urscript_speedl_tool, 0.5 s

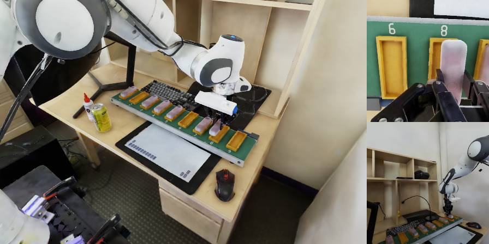R 135 539 626, -2 100 1, -82 -3 57, 30. Camera 632, -1 64 77, 100 1 0

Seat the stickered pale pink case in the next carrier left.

speedl(in_tool([0.001, 0.000, 0.002, 0.00, 0.00, -0.01]), a=5)
rq_move(254)
